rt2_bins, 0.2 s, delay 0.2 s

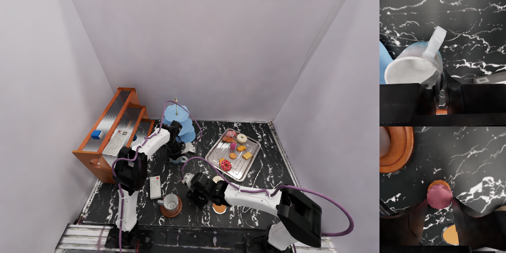R 176 5 31, 24 44 -87, 87 -49 -1, 43. L 379 136 76, -2 -33 -94, -100 3 1, 7. Camera -77 50 847, 68 1 -74, 4 -100 2

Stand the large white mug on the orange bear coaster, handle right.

0 128 128 128 128 128 128 255 128 128 128 128 128 128 255
